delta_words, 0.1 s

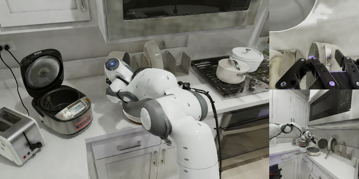R -103 674 999, 1 78 63, -100 3 -2, 40. Camera 810, 0 58 81, 100 0 0

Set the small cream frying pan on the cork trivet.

R left 16 up 30 away 8 tipaway 3 cw 10 tipright 2 close 1
